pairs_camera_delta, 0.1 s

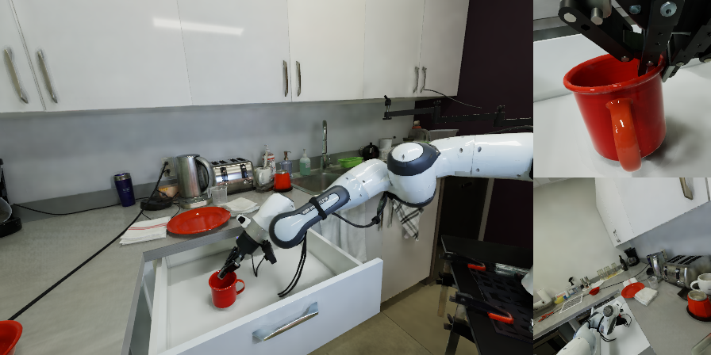R -153 330 727, -64 77 -3, -14 -8 99, 10. Camera 380, -8 -97 -24

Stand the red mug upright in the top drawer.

position x=-7 y=+7 z=-12 rotation rx=-0.2 ry=-1.0 rz=-0.5 grip=-10
